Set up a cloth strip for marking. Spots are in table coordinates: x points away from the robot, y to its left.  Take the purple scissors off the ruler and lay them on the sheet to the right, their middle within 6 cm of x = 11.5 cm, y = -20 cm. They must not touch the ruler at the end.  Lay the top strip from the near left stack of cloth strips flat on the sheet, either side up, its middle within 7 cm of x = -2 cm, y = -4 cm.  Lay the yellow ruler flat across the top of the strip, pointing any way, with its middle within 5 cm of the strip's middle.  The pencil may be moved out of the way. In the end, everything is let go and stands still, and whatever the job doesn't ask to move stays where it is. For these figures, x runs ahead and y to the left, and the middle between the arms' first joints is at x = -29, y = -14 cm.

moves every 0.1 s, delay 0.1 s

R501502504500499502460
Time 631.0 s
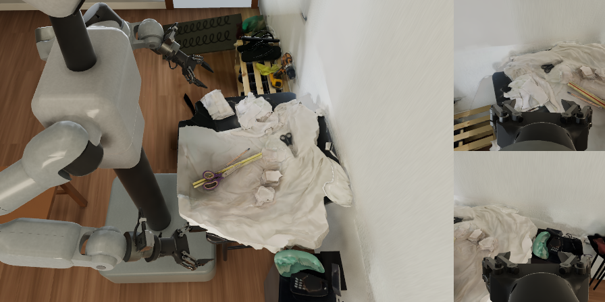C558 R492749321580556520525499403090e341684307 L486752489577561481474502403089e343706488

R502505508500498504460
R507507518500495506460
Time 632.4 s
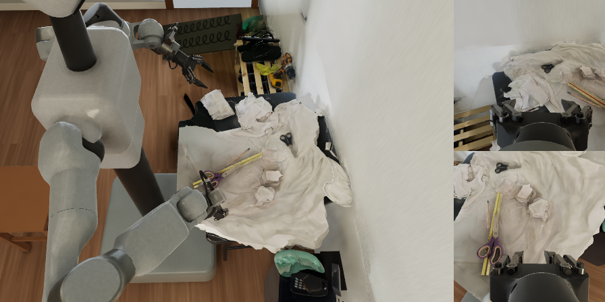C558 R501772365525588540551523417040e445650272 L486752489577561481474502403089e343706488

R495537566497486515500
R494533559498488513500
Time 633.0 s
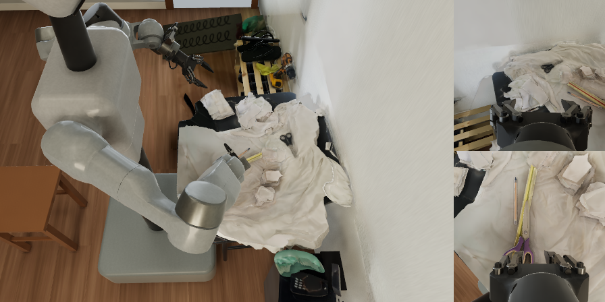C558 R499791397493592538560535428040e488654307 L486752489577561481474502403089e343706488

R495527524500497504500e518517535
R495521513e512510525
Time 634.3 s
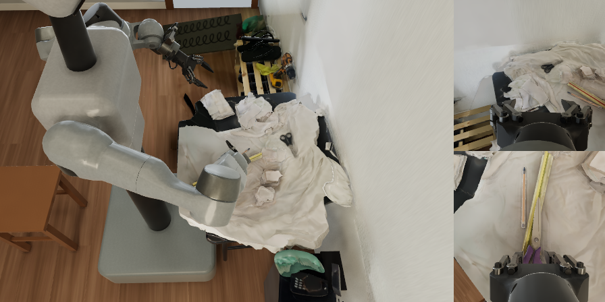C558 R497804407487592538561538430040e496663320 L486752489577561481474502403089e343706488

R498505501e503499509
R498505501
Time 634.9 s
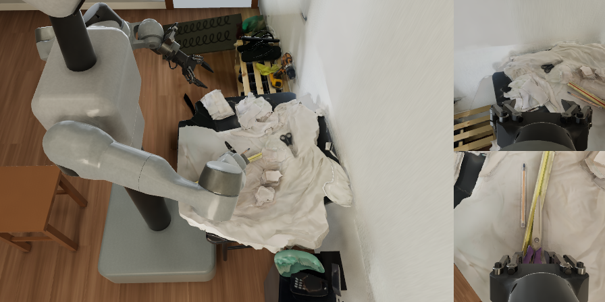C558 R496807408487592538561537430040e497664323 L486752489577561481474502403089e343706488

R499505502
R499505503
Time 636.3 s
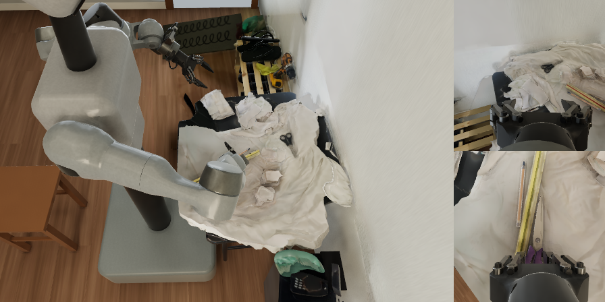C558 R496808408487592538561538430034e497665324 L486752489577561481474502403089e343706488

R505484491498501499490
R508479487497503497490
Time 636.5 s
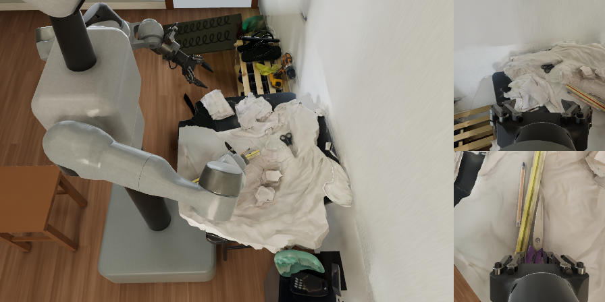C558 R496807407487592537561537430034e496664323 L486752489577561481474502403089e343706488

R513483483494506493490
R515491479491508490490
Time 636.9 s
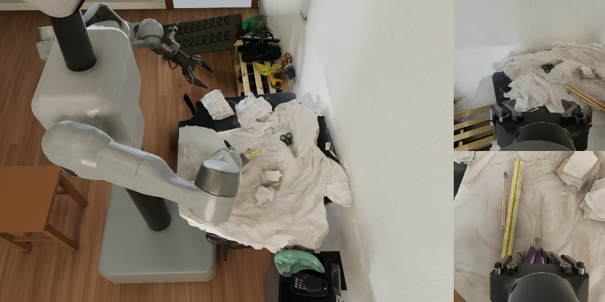C558 R502802399501596527557522421034e495658321 L486752489577561481474502403089e343706488

R512505483490508490490
R509509484490507491490
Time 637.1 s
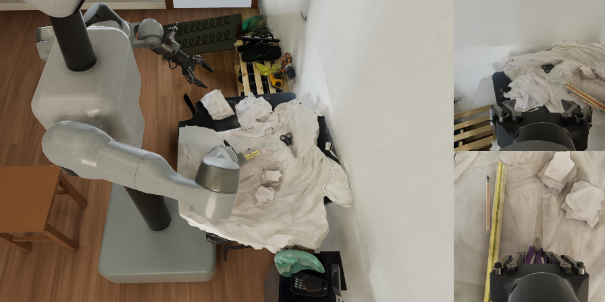C558 R506802394510598519553511416034e496657322 L486752489577561481474502403089e343706488

R503514490493504495490
R498517498497501498490
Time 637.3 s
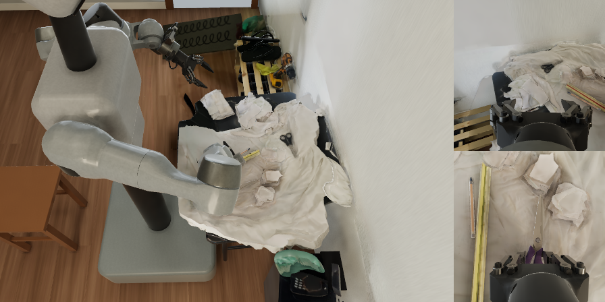C558 R509804391517598512549502413034e497659325 L486752489577561481474502403089e343706488

R499515499
R499511499e500513499
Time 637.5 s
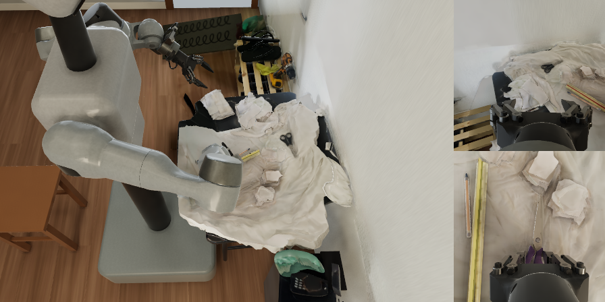C558 R508808391518598510549500413034e498661327 L486752489577561481474502403089e343706488

R500505500e499509497
hold
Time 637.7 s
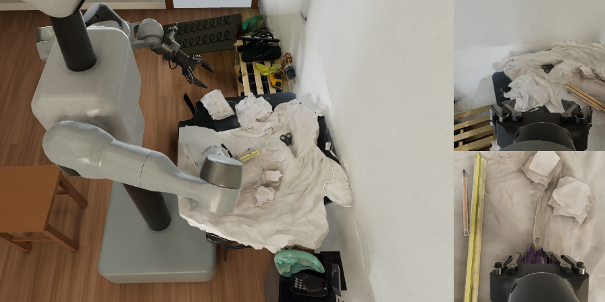C558 R508809390518598510549500413034e498663327 L486752489577561481474502403089e343706488

hold
hold
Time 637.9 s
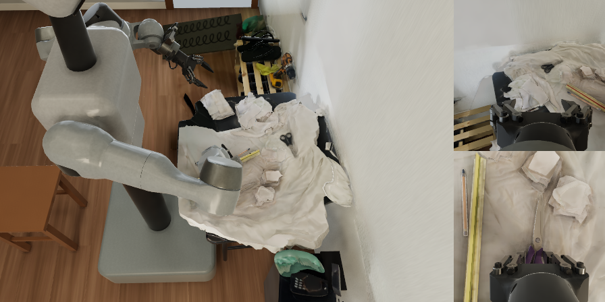C558 R508809390518598510549500413034e497664326 L486752489577561481474502403089e343706488

hold
R500498500500500500514 L501503500500498502460
R500495500500500500514 L502506500500497504460
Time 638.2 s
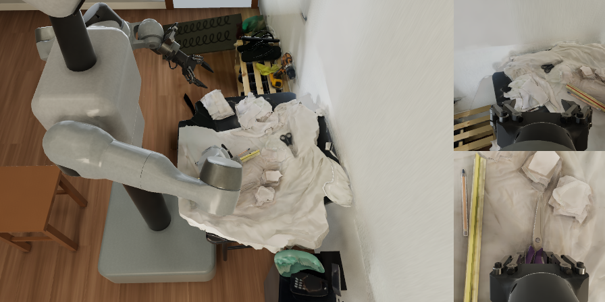C558 R508809390518598510549500413034e497664326 L486753490576562481475502403084e343706489

R500490501500500500513 L506509499499495506460
R500486501 L508513499499492509474e516468561
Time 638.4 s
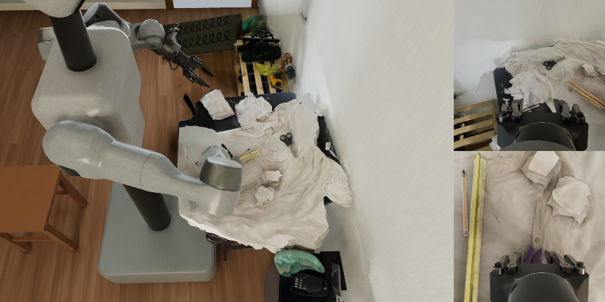C558 R508809390518598510549500413044e497663326 L487755490575565484478501402054e344707491

R500480500 L508516497499491510485e526447586
R499477498 L502523496499492513494e538449583
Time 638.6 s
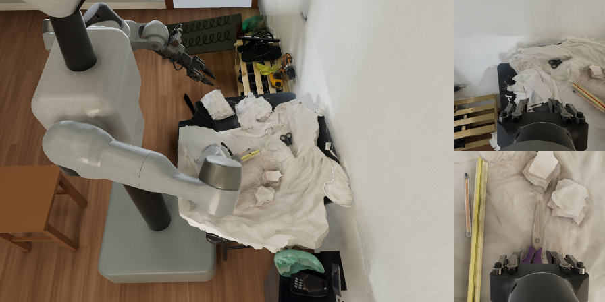C558 R508806390518598510549500413046e497661325 L490756491573568488486498401038e348702502

R499473493501501498500 L502524497499492513500
R498471489502501497500e489482475 L505522499500491512500
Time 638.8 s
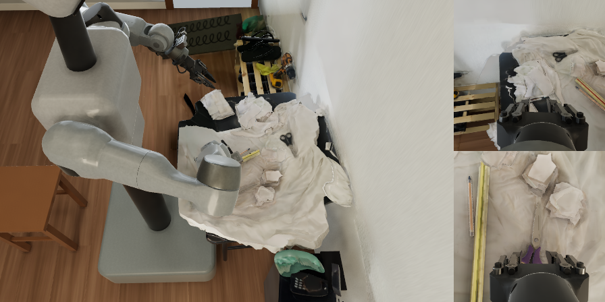C558 R508801390519598510549500413046e496657323 L490761490567574492492496400035e356693518

R496472480502500496500e484482466 L507519499499491512500e550493538
R496473473503500495500 L508518499499492511500e550497532
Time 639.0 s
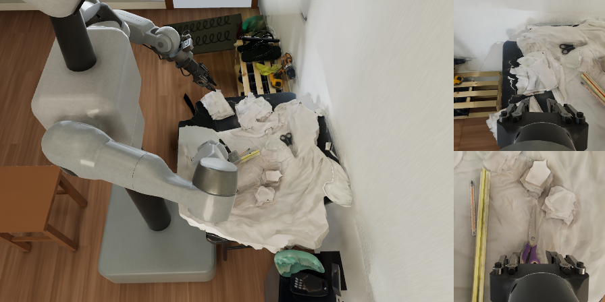C558 R508796387521597511549499413046e494654318 L491765490560580496500495400035e365691526

R493474465504501494500 L509519502500491511500
R492474460504501494500 L509520501499490511500
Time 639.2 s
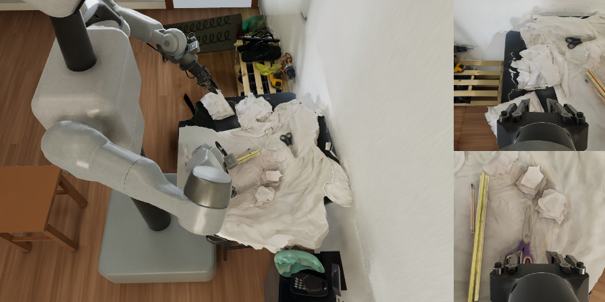C558 R507790382526596514549499413046e490650310 L492769490553585499507494400035e375691532

R490476459504501494500 L511519501499491510500e558487525
R492476460505502493500 L510520501499491510500e561480524
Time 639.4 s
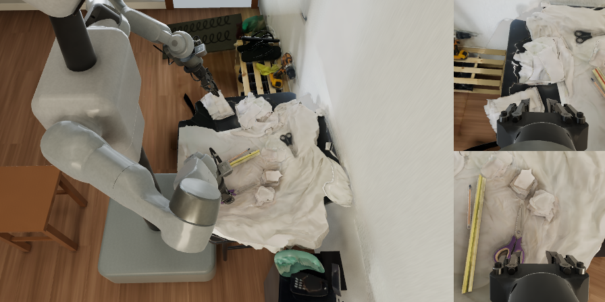C558 R506786374530594516550499413046e483646301 L494773489546589501515494401035e385692535

R491479464504502494500 L508521505501491512500
R493481468503502495500 L509522503500490512500
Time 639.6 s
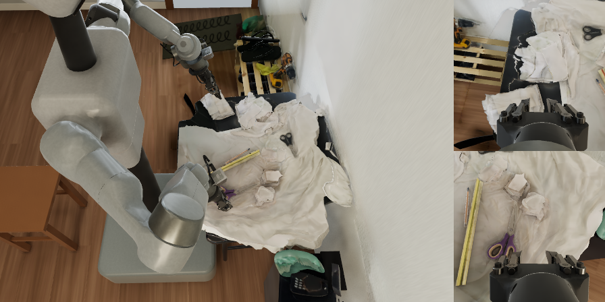C558 R504781367535592519550499413046e475643292 L495777490539592504522495403035e396690539

R495484476503502496500e455497465 L513523500499490510500e530536489
R496487480503502497500e457500469 L513526500498490510500e531530489
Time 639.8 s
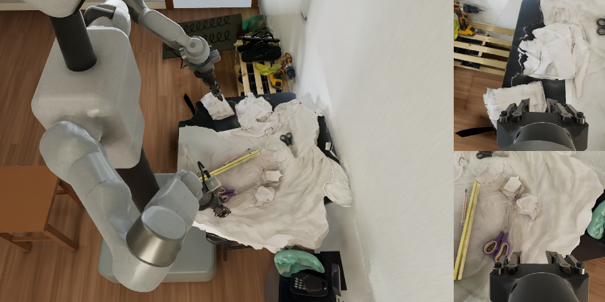C558 R503778361538590520549499413046e466642285 L496782490530595506529497405035e403697537

R497490486503501498500 L511528503499491509500
R498492489502501498500 L511529502499492508500
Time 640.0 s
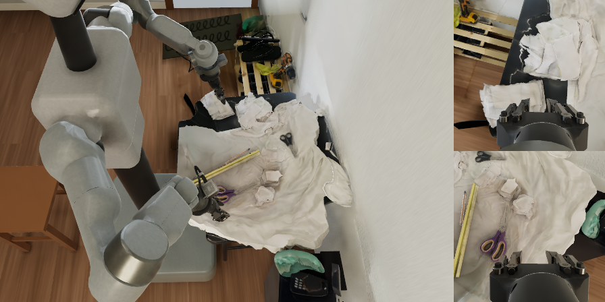C558 R502776358540589522549500413046e459642280 L499787490523597507536498407035e408703535

R499495495 L507525502499495506500e519510494
R498498499 L506521503500498503500e516497501
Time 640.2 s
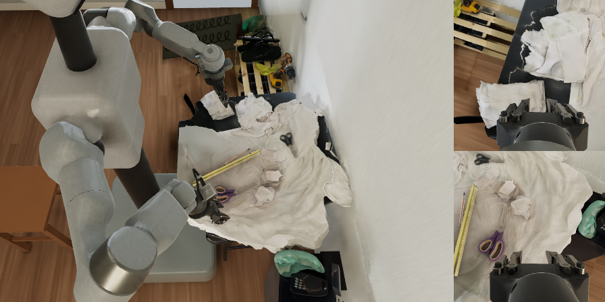C558 R502775356541588522548500412046e455642277 L500793490518598507541499409035e412708532

R499499501 L503514505
L501510502
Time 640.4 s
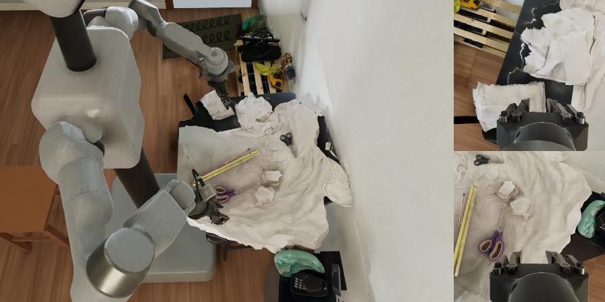C558 R502774355541588523548500412046e454642277 L501796491516598507541500409035e415708533

L502505500e505494503
L501502499e505493504
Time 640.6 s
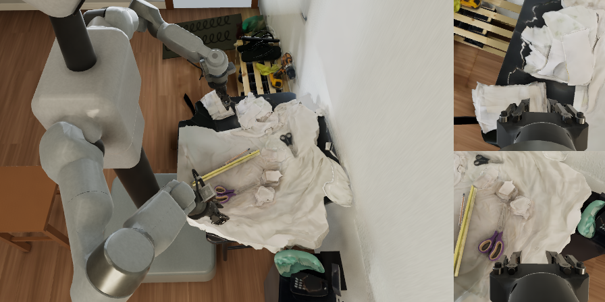C558 R502774355541588523548500412046e454642277 L501798491516598507541500409035e416708533

hold
hold
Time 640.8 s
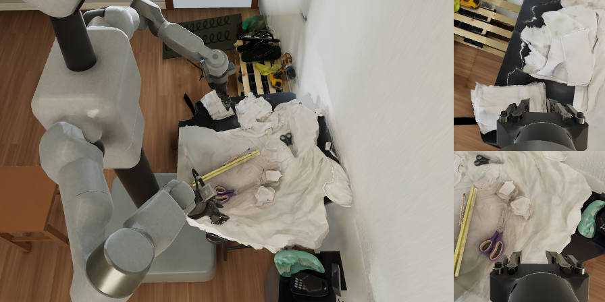C558 R502774356541588523548500412046e454642277 L502798491516598508541500409035e417706533

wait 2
L499502501
L499504501
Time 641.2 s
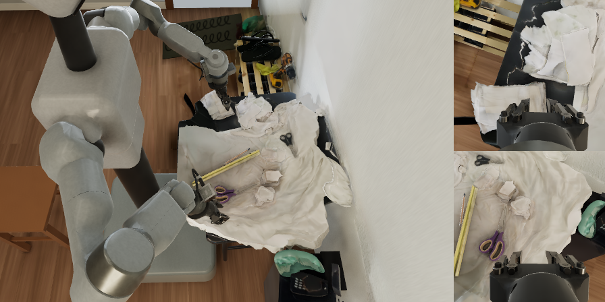C558 R502774356541588523548500412047e454642277 L502798491516598507541500409035e417706533

L497506502e504489506
L496507502e505487507
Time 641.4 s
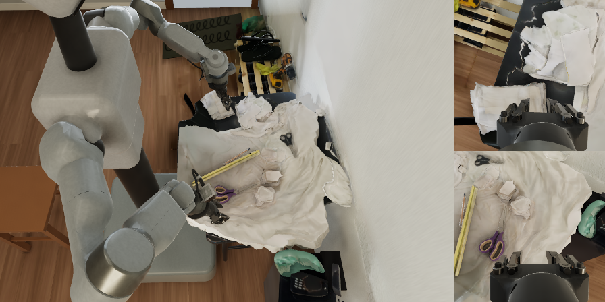C558 R502774356541588523548500412047e454642277 L502799491516598507542500409035e417706534

L497505503
L498505501
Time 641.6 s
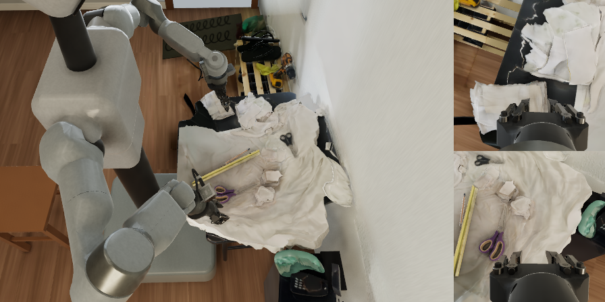C558 R502774356541588523548500412047e454642277 L501800491516598507542500409035e418703535

L500505501
L500506501e504494503
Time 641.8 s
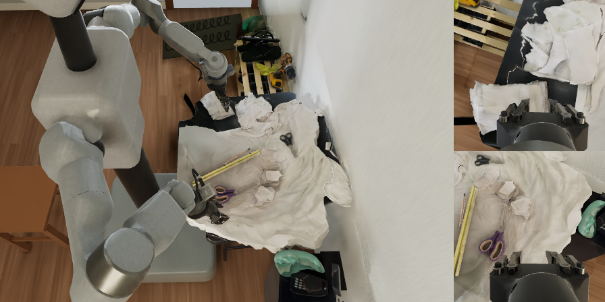C558 R502774356541588523548500412047e454642277 L501801491516598508541500409035e418703535

L500507500e505493503
L500505502
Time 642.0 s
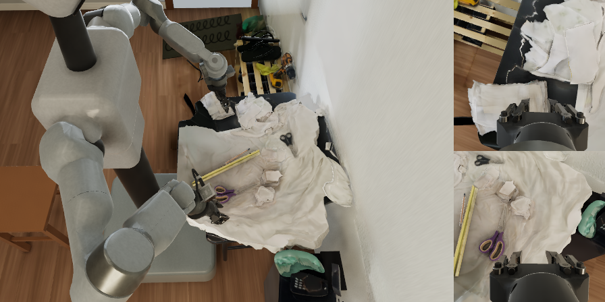C558 R502774356541588523548500412047e454642277 L501802491516598507542500409035e419703535

L500505501
L501505501
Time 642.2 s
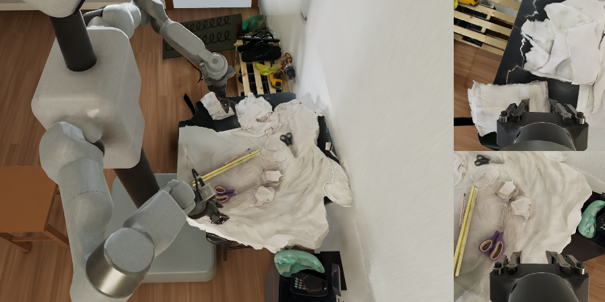C558 R502774356541588523548500412047e454642277 L501803492516598507541500409035e420702535

L501506500
L501507500
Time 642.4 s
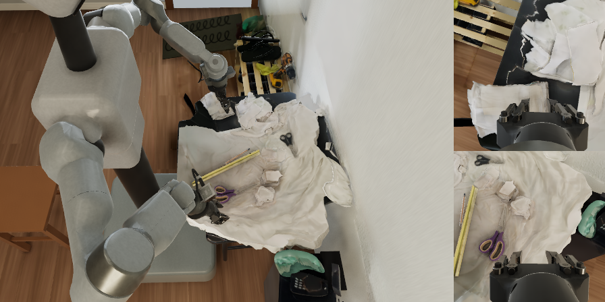C558 R502774356541588523548500412047e454642277 L501804492516598508542500409035e420702535

L500500500
L500500500
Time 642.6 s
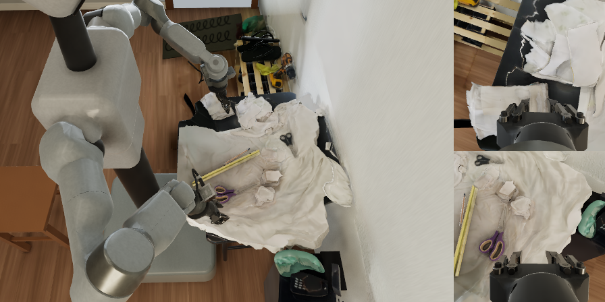C558 R502774356541588523548500412047e454642277 L502805492516598508542500409035e420703535

hold
hold
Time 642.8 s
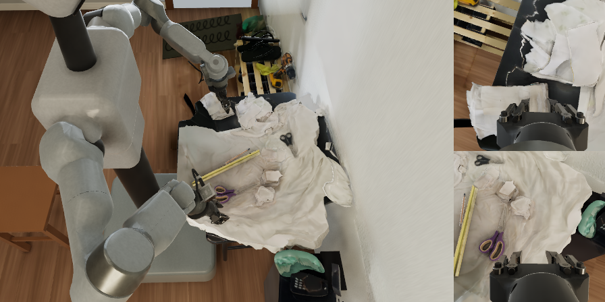C558 R502774356541588523548500412047e454642277 L502804492516598507542500409035e420703535

hold
hold
L500501500500500500465
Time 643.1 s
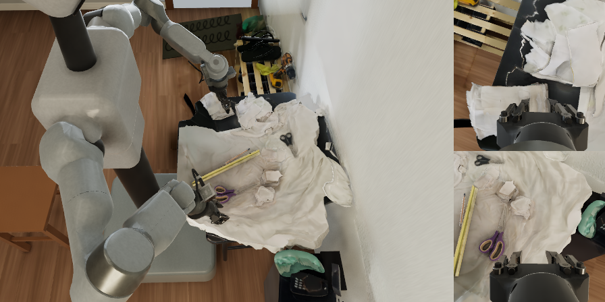C558 R502774356541588523548500412047e454642277 L502804492516598507542500409035e420703535

L500500500500500500465
L499500499500500500477
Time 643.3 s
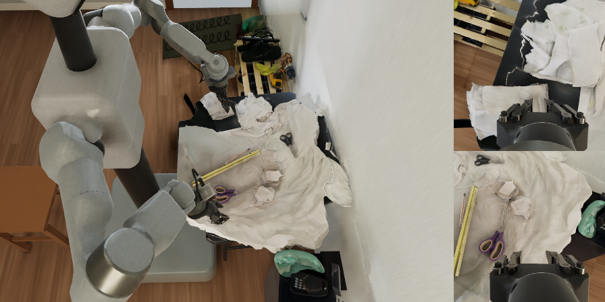C558 R502774356541588523548500412047e454642277 L502805492516598508542500409016e420703535

L499500500500500500492
L500500500500500500492
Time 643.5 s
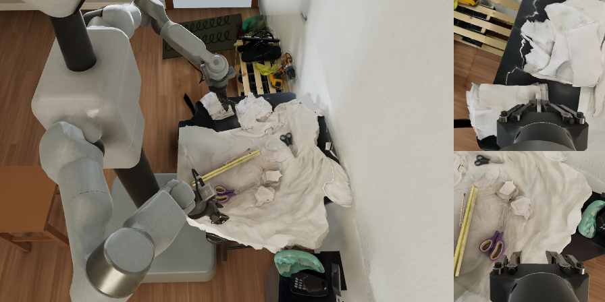C558 R502774356541588523548500412047e454642277 L502805492516598508542500409009e420703535

L500500500500500500492
hold
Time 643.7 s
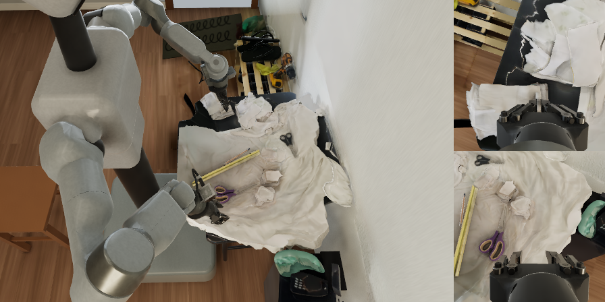C558 R502774356541588523548500412047e454642277 L502805492516598508542500409009e420703535

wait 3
L499496498
L498492496500501500492
L496483492500502499492
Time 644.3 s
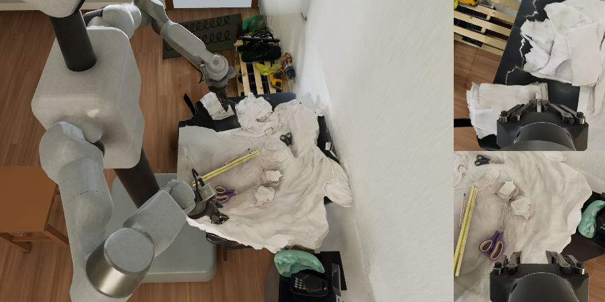C558 R502774356541588523548500412047e454642277 L501804491516598508541500409009e420703535

L495476489500503499492
L493467482500505500492
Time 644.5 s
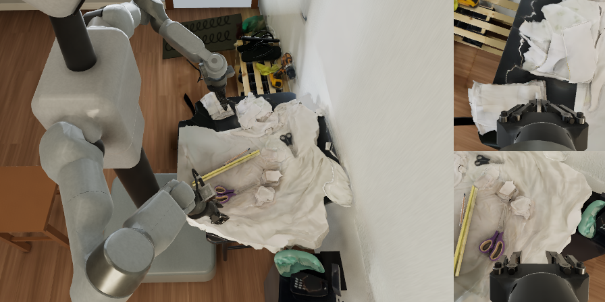C558 R502774356541588523548500412047e454642277 L500800490516598508540501408009e420701536

L492461478500506500492e505481508
L489461468499508499492e507483507
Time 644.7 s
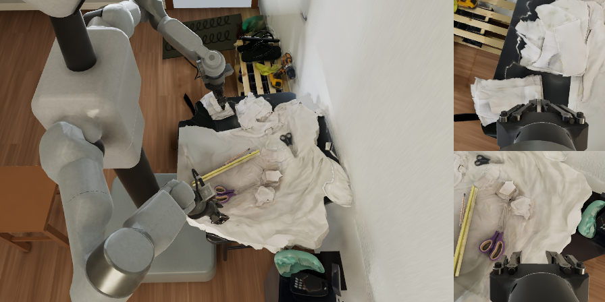C558 R502774356541588523548500412047e454642277 L498794486515599507537501407009e420699537

L484465462500510499492
L478478453499512499492
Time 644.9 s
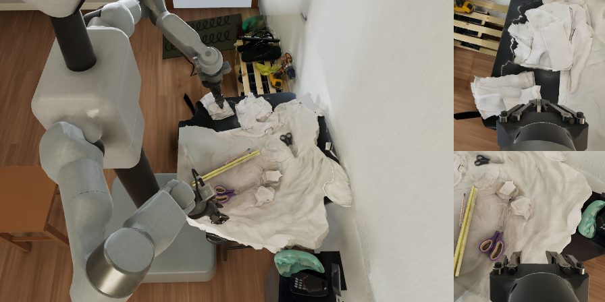C558 R502774356541588523548500412047e454642277 L495787480516598507532501405009e421696538

L478487448499512499492
L476500446499512500492
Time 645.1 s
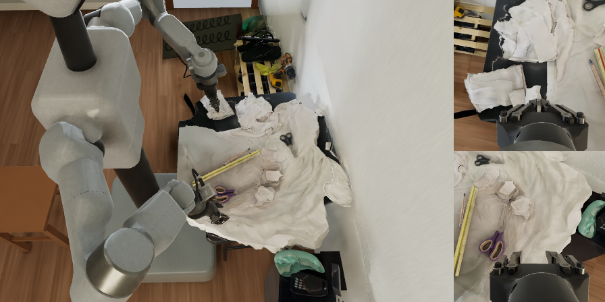C558 R502774356541588523548500412047e454642277 L491783471517598505524501403009e423698537

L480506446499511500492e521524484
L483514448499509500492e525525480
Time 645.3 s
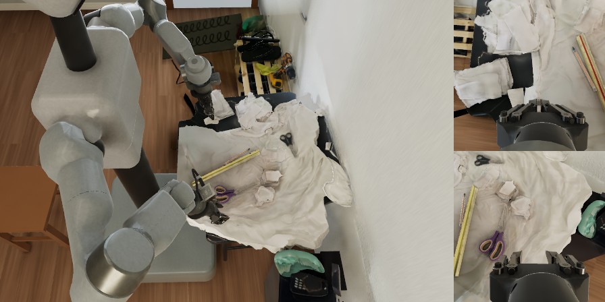C558 R502774356541588523548500412047e454642277 L486783461517598503516501401008e425703534

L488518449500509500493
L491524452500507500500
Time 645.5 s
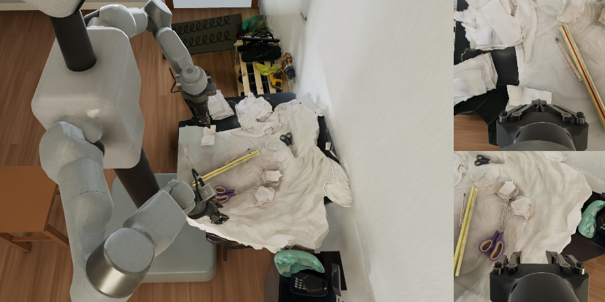C558 R502774356541588523548500412047e454642277 L483786450518598502510500400000e430709529

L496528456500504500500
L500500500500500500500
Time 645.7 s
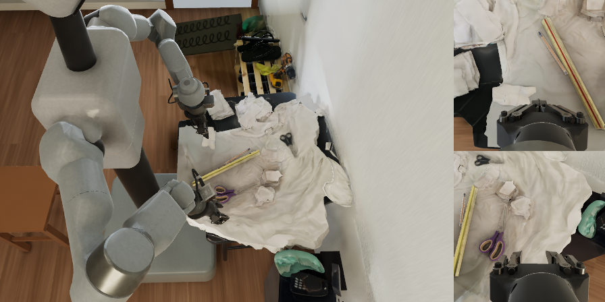C558 R502774356541588523548500412047e454642277 L482791440519598501505500400000e433716524

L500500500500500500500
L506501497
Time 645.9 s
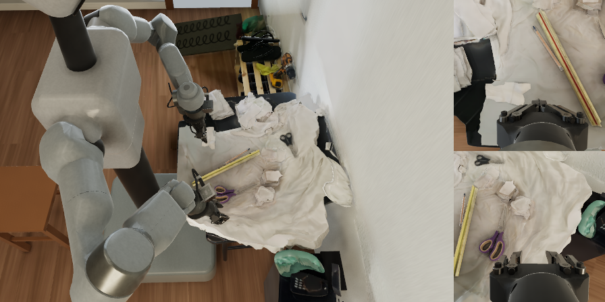C558 R502774356541588523548500412047e454642277 L482792440518598501505500400000e434718522

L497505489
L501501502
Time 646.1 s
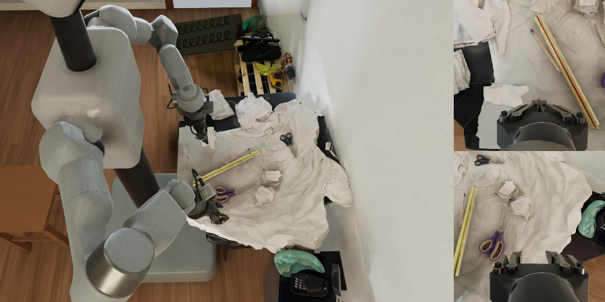C558 R502774356541588523548500412047e454642277 L482792438519598501504500400000e434718521

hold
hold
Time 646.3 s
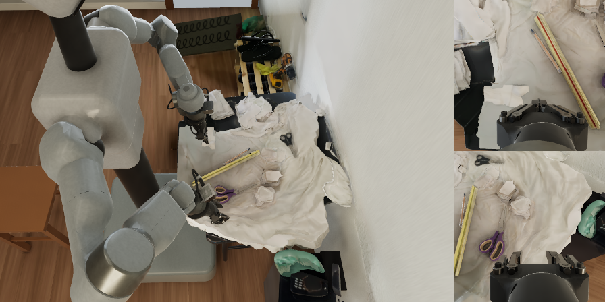C558 R502774356541588523548500412047e454642277 L482792438519598501505500400000e434718521

hold
hold
